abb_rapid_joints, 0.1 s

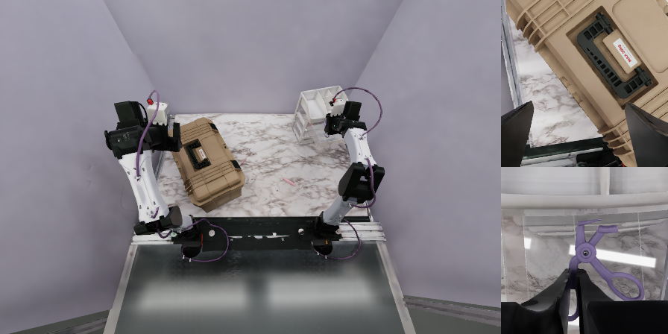R joints -12 101 92 -32 -14 -18, 475 -371 207, 76 9 -65, 17 -98 6, 6. L joints 17 80 118 -85 19 19, 269 339 371, 70 -12 -71, -17 -99 0, 86. Camera -173 42 953, 49 -2 -87, -2 -100 1
T_ROB_R: MoveAbsJ [-11.8,100.8,91.6,-32.4,-13.9,-17.6], vmax, fine, tool0;
T_ROB_R: g_MoveTo 6.0;
T_ROB_L: MoveAbsJ [16.7,80.1,118.1,-85.4,19.1,18.8], vmax, fine, tool0;
T_ROB_L: g_MoveTo 86.3;

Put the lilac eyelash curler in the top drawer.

T_ROB_R: MoveAbsJ [-11.8,100.4,87.5,-28.0,-13.8,-17.1], vmax, fine, tool0;
T_ROB_R: g_MoveTo 0.0;
T_ROB_L: g_MoveTo 87.0;
